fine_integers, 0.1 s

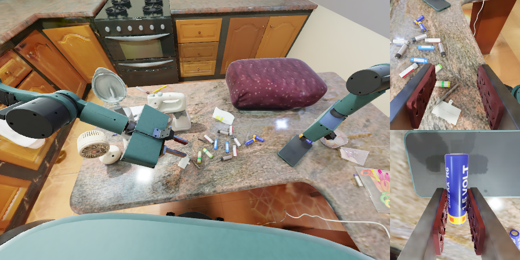R 517 -411 69, 1 -1 -100, -68 73 -1, 14. L 378 57 166, -1 -82 -58, -100 0 1, 32. Base. Head 5 57. Camera 211 7 523, 55 4 -84, 9 -100 1
51676,-41090,6860,-11515,29207,-160,1355,37814,5738,16617,16459,-16354,8391,3249,0,0,0,824,9987

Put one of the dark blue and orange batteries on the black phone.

51647,-42023,6836,-11515,29187,-147,0,38085,4706,16038,16430,-16442,8488,3218,0,0,-29,818,9973
